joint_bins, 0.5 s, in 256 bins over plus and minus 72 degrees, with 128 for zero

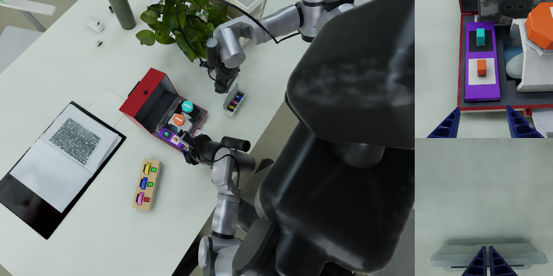R joints -53 -55 58 -98 -68 81 -40, 338 -224 71, 1 0 -100, 4 -100 0, 5. L joints -15 20 -58 -112 -28 81 20, 347 62 56, 73 4 -68, 5 -100 0, 49. Camera 154 190 918, 15 -22 -96, -83 -56 0

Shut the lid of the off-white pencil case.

133 123 129 115 131 127 135 12 128 128 128 128 128 128 128 118
